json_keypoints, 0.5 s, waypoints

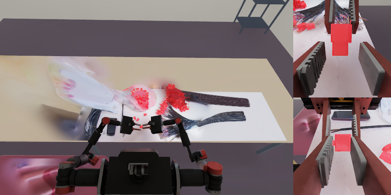R 433 -17 108, 1 92 -38, 100 -1 0, 18. L 433 22 92, -1 -92 -38, -100 1 0, 34. Camera -121 -21 1331, 57 -1 -82, 0 -100 2
{"right": {"points": [432.6, -128.3, 153.7, 414.4, -17.4, 107.5, 452.2, -17.6, 107.6]}, "left": {"points": [433.7, 132.7, 138.7, 405.8, 22.2, 92.5, 460.0, 21.8, 92.4]}}

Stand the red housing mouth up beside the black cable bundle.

{"right": {"points": [397.7, -143.2, 172.4, 396.2, -59.6, 85.8, 416.1, -62.2, 85.2]}, "left": {"points": [434.7, 185.2, 172.6, 407.2, 74.8, 126.0, 461.0, 74.5, 126.0]}}
